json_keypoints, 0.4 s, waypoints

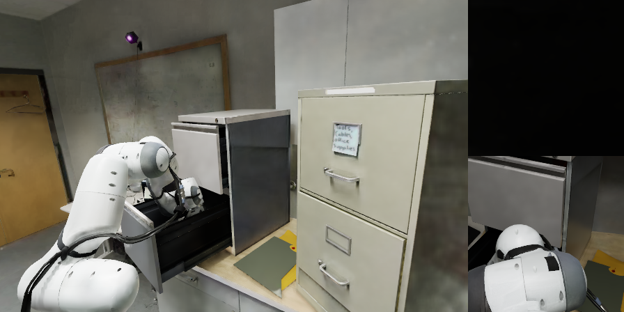R 582 128 73, -4 -35 -93, 96 -27 6, 59. Camera -184 -539 760, 81 53 -24, 54 -84 -5
{"arm": {"points": [586.8, 170.1, 185.1, 543.5, 138.5, 70.6, 619.8, 117.0, 75.2]}}

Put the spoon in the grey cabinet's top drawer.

{"arm": {"points": [585.8, 173.7, 215.6, 561.9, 136.5, 102.4, 599.5, 125.9, 104.7]}}
